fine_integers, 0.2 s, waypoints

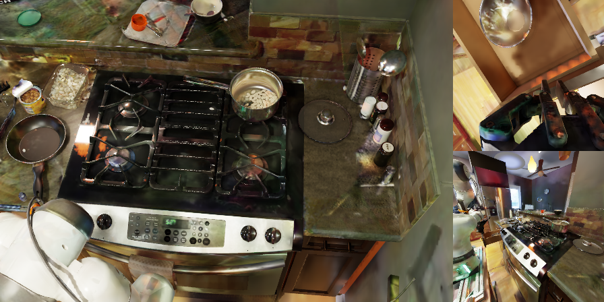R 109 475 178, 20 25 -95, -50 -81 -32, 17. Camera -189 -244 1551, 53 8 -85, 13 -99 -1
10921,47501,17848,-27260,7782,-1803,1737

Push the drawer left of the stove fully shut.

6926,46868,18459,-26410,6673,-2897,557
